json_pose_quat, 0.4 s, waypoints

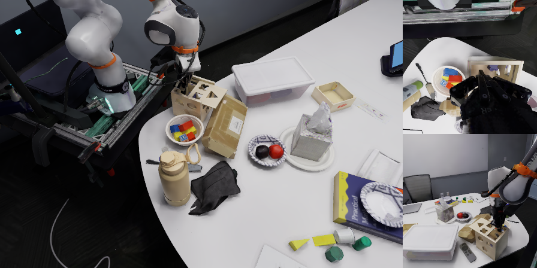R 267 105 130, -10 0 -100, 4 100 0, 0. Camera 662 -571 834, -26 56 -79, 91 42 0
{"arm": {"position": [0.267, 0.105, 0.130], "rotation": [0.048, -0.022, -0.999, 0.001], "gripper": 0.000}}

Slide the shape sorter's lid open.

{"arm": {"position": [0.308, 0.104, 0.129], "rotation": [0.052, -0.021, -0.998, 0.001]}}
